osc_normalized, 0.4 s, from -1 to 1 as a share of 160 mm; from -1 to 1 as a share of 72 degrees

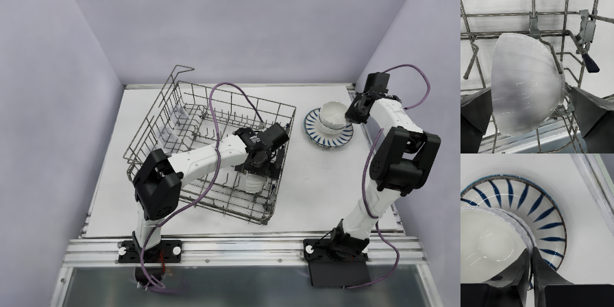R 474 -436 116, 55 -24 -80, -51 -85 -10, 5. L 235 -58 117, 30 -21 -93, -30 -95 12, 87. Camera -111 43 856, 50 0 -87, -1 -100 0

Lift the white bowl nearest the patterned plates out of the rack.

[-0.004, 0.001, -0.006, 0.001, 0.003, 0.003, 1.00, 0.000, 0.035, -0.009, -0.134, 0.042, -0.013, -1.00]
